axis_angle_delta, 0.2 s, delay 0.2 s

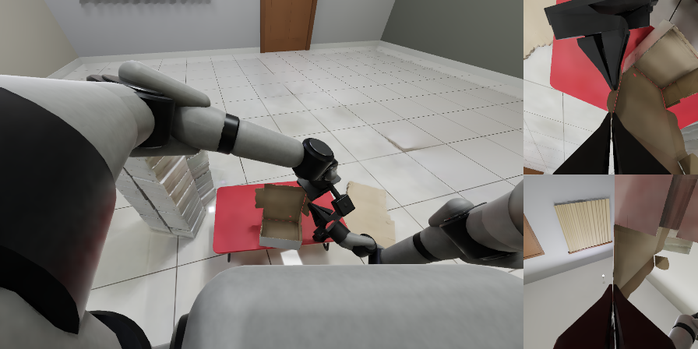R 416 -109 134, 74 64 20, -66 75 5, 1. L 418 -100 198, 25 -3 -97, -50 85 -15, 2. Base. Camera 63 60 641, 70 -1 -71, -1 -100 0

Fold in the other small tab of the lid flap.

right position: 0.0 0.0 0.0; rotation: -0.11 -0.14 0.98 0.1; gripper: 0.0
left position: -0.2 0.7 0.1; rotation: 0.26 -0.02 -0.97 17.1; gripper: 0.0
base: 0.0 0.0 0.0
